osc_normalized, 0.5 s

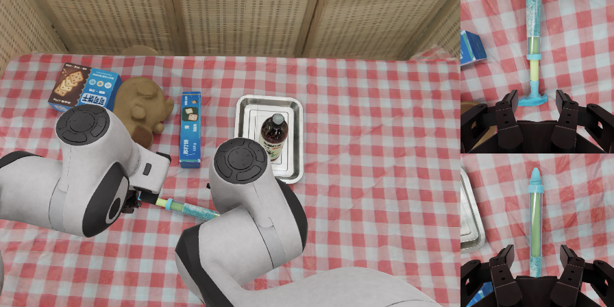R 393 -15 125, -1 -1 -100, -99 15 0, 60. L 422 198 124, 0 0 -100, -99 15 0, 50. Camera 239 -14 866, 37 3 -93, 11 -99 1

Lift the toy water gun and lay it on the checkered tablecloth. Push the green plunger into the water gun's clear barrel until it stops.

[0.002, 0.001, 0.001, 0.000, 0.000, 0.000, -0.42, 0.002, -0.002, -0.002, 0.000, 0.000, 0.000, -0.18]
